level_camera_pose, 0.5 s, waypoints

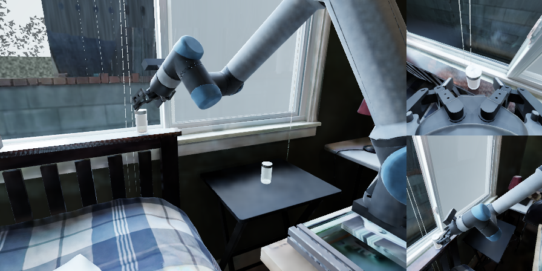R -199 148 824, -57 65 50, 66 0 75, 85. Camera 365, 0 30 95, 100 0 0
R450537456443565550566500575085

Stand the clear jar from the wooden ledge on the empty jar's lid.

R448542459443565551566500575085
